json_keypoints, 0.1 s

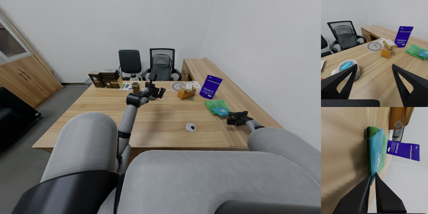R 501 -464 38, 88 21 -43, 42 10 90, 10. L 595 70 194, 79 -55 -28, -57 -82 0, 89. Base. Camera 63 61 553, 69 0 -72, 1 -100 1
{"right": {"points": [396.0, -489.1, 90.3, 494.8, -465.9, 24.4, 507.7, -462.8, 51.8]}, "left": {"points": [499.9, 136.0, 227.3, 563.6, 25.5, 193.9, 625.8, 115.3, 194.0]}, "base": [0.0, 0.0, 0.000]}

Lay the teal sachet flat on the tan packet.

{"right": {"points": [396.1, -489.2, 97.5, 500.9, -464.7, 43.6, 508.1, -462.9, 62.2]}, "left": {"points": [500.0, 136.0, 227.1, 563.4, 25.1, 193.9, 626.1, 115.5, 193.8]}}
